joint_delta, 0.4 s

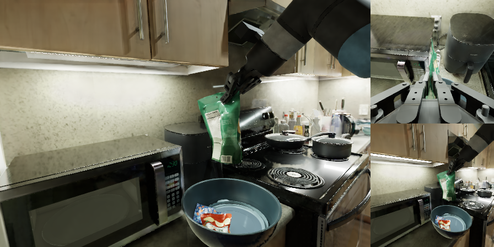R joints -193 -113 118 -143 -75 -13, 501 88 443, 76 9 -64, 11 -99 0, 6. Camera 171 466 450, 81 -57 -14, -58 -81 -5

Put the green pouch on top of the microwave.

R522520423555495505494
